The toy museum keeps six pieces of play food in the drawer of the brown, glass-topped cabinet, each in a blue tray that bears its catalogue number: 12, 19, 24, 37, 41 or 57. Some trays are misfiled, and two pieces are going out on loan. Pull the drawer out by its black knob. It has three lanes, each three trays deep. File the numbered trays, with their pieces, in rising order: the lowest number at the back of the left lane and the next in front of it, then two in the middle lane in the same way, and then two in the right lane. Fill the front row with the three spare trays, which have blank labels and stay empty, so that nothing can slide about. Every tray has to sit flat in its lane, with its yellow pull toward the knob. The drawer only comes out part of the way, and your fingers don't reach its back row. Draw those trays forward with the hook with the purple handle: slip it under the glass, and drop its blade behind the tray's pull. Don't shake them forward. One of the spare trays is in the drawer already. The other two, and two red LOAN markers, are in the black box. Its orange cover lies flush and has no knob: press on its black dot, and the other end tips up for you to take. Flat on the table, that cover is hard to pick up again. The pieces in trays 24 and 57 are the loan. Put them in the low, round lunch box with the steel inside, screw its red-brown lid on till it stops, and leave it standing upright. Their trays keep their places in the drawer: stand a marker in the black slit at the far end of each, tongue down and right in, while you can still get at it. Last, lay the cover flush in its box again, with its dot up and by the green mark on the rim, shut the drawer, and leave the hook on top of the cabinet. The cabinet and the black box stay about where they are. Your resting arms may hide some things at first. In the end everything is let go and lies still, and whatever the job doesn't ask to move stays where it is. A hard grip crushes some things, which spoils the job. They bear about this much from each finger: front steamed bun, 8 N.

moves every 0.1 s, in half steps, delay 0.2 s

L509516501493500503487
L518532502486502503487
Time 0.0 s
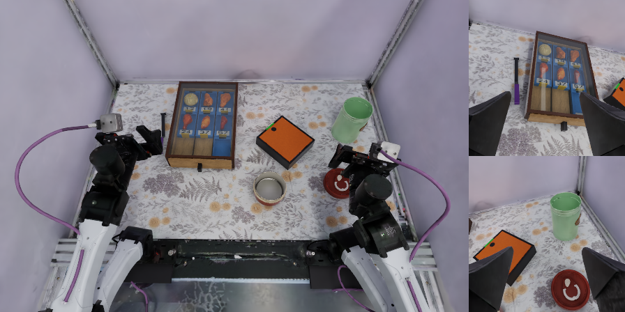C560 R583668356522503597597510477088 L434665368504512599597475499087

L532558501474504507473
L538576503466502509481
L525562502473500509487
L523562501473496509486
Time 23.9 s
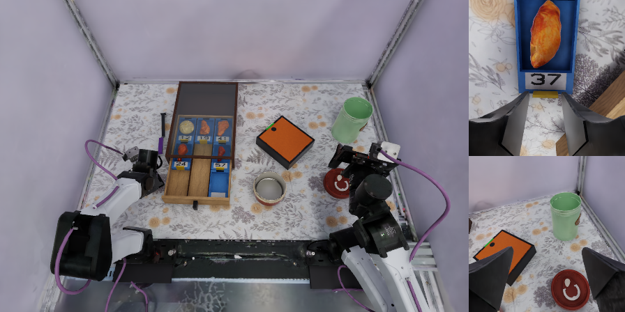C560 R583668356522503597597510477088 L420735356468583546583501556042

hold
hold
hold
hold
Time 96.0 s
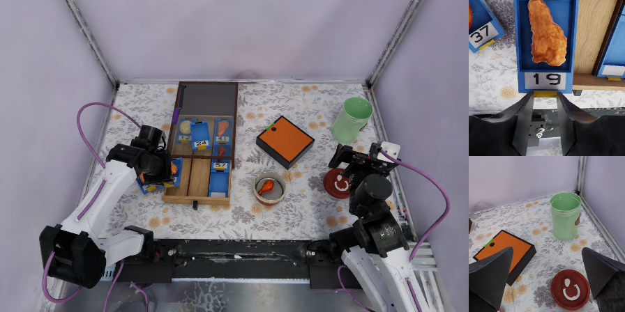C560 R583668356522503597597510477088 L443710349510594533599487509029

L526504493494514487490
L526498493497514486490
L526498493498514485490
L524498492498514485490
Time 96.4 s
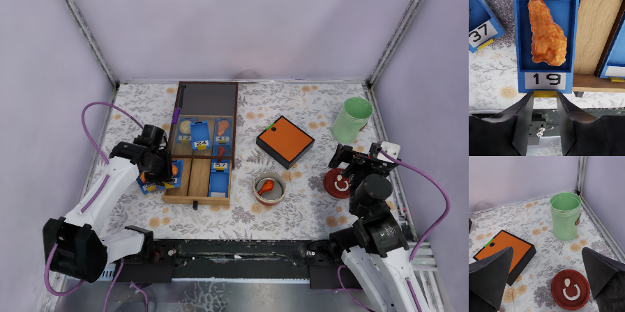C560 R583668356522503597597510477088 L443711349509595530599488510029

L524498492498514485490
L523498493497514486490
L519496496497510489490
L514496497498508492490
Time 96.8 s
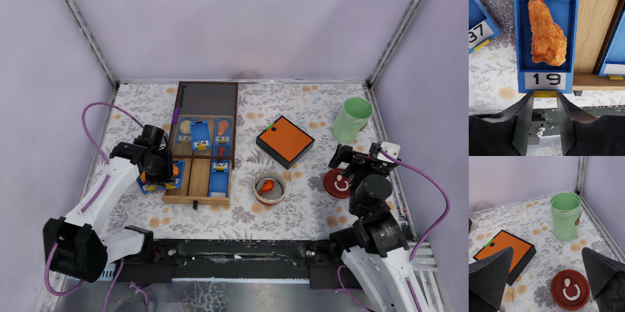C560 R583668356522503597597510477088 L444712349512595529599486507030

L508496498499504494490
L504498500
hold
hold
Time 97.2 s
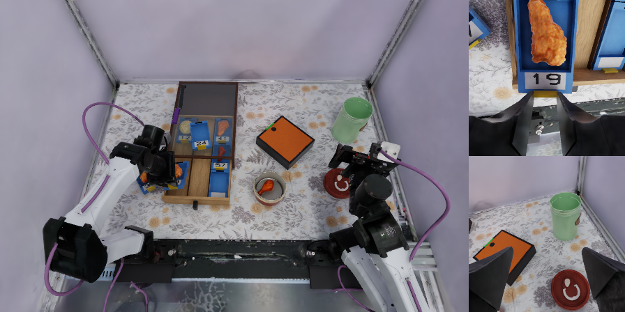C560 R583668356522503597597510477088 L447711348517595528598482503030

hold
hold
L497508501496498502506
L497516498492498502500
L495524497489500503500
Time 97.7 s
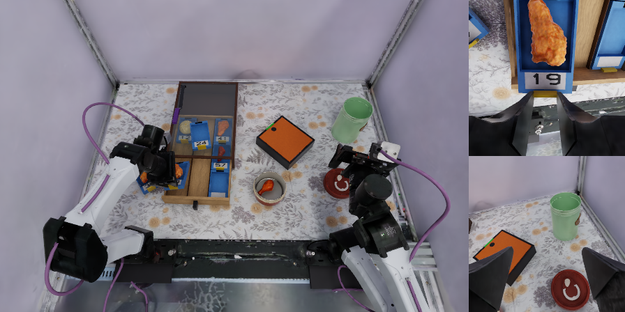C560 R583668356522503597597510477088 L447711348517595527598481503030

L495528497486500503500
L496530495486502503500
L495532492486502503500
L498524492490502501500
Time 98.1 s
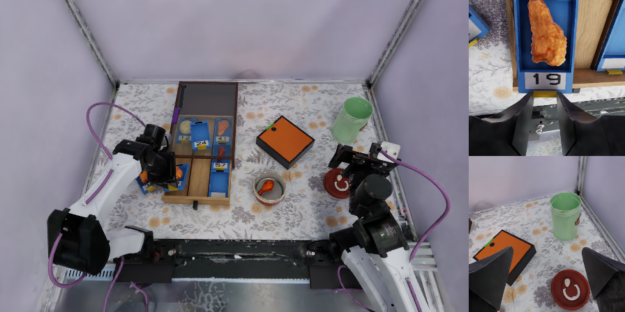C560 R583668356522503597597510477088 L446714348516596522598483505030

L498516492494502501500
L493510493496500500500
L487508494497498501500
L482510495
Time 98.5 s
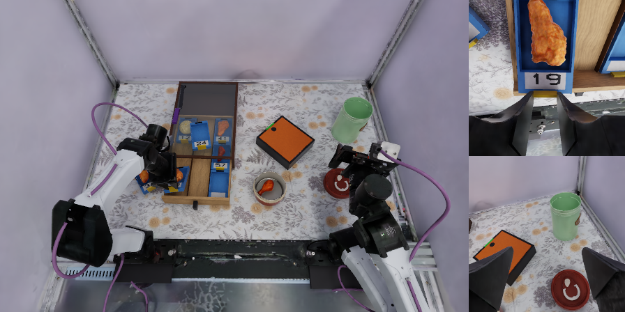C560 R583668356522503597597510477088 L446717348515597519599484505030

L479510496496496502500
L480510494497496505500
L483510494497496505500
L486518500500500514500
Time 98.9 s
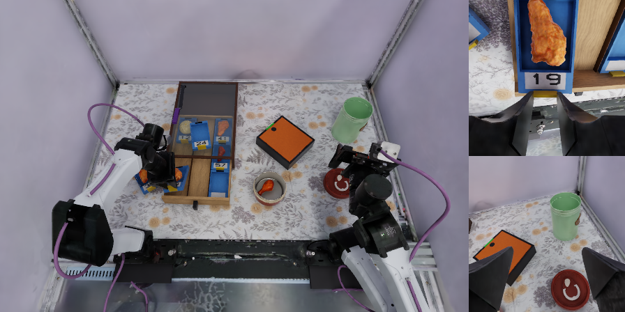C560 R583668356522503597597510477088 L445717349518597518598480506030

L490526505505504522500
L494532513510506530500
L494534517514506535500
L495526530515502528500
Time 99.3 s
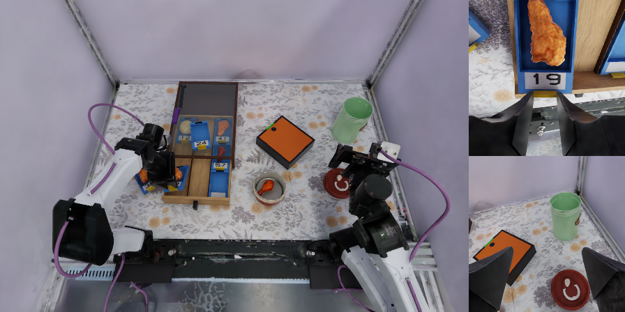C560 R583668356522503597597510477088 L445718350516597519598483504030

L493520538514498523500
L494516539514496516500
L495512535512496515500
L494508532513496513500
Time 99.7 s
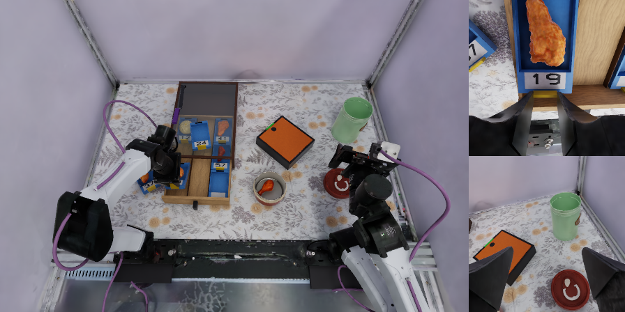C560 R583668356522503597597510477088 L446721353507597524600493498030

L495506530511496512500
L495504527510496511500
L495506516505496510500
L494508506504498509500
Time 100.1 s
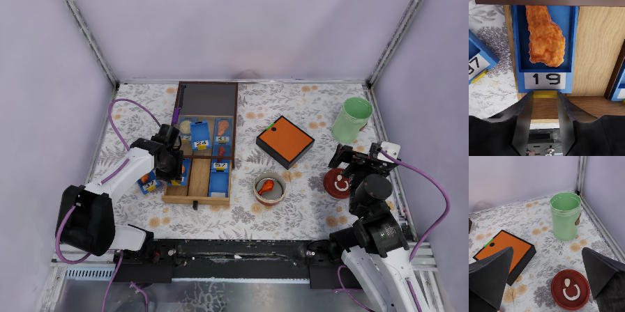C560 R583668356522503597597510477088 L446723357505596528600496498030

L496508500504498509500
L494508498502498508500
L495508497502498508500
L493508496500496507500
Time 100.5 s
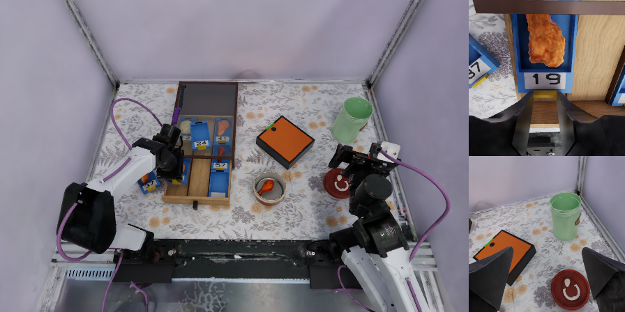C560 R583668356522503597597510477088 L446724358504596529600497497030

L492508495500496507500
L492508495500496507500
L492508495500496507500
L493506496500496504500
L493504496
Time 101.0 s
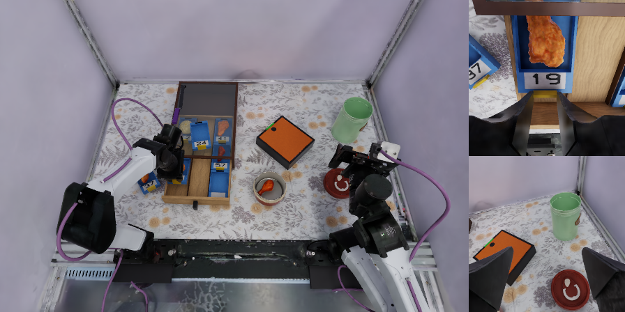C560 R583668356522503597597510477088 L446724358503596529600498497030

L493504496
L493502496
L493502496
L494500498
